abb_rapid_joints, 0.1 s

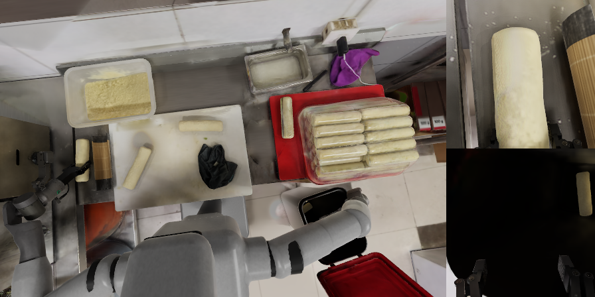R joints 16 66 -115 -33 -5 -41 23, -113 -672 -206, -56 -1 -83, 80 26 -54, 71. L joints 60 60 -50 -103 -66 47 -23, 328 498 24, 56 -19 -80, -6 -98 19, 46. Camera 246 -100 952, 9 -1 -100, -11 -99 0
T_ROB_R: MoveAbsJ [15.9,66.3,-114.8,-33.2,-5.4,-41.2,22.5], vmax, fine, tool0;
T_ROB_R: g_MoveTo 71.3;
T_ROB_L: MoveAbsJ [59.7,60.4,-50.5,-102.7,-65.6,46.9,-23.2], vmax, fine, tool0;
T_ROB_L: g_MoveTo 46.2;

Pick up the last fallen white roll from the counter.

T_ROB_R: g_MoveTo 72.4;
T_ROB_L: MoveAbsJ [59.8,60.2,-52.8,-103.3,-65.8,49.7,-23.2], vmax, fine, tool0;
T_ROB_L: g_MoveTo 37.9;
